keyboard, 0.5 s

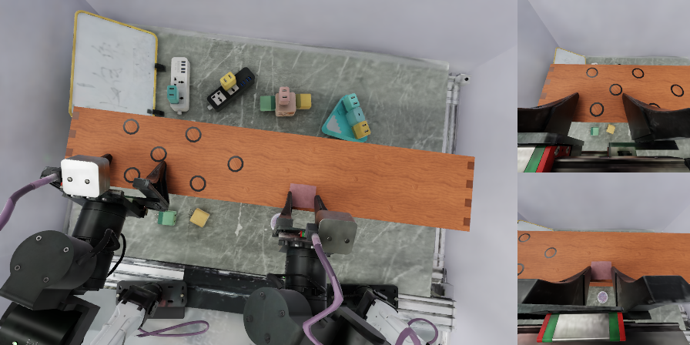R 78 465 -11, 10 32 94, 100 -1 -10, 44. L -207 466 49, 11 35 93, 99 0 -11, 91. Camera 853, 1 100 7, 100 -1 0

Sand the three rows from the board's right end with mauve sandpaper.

R> d25 r42 s5 i1 e2 l2 x15
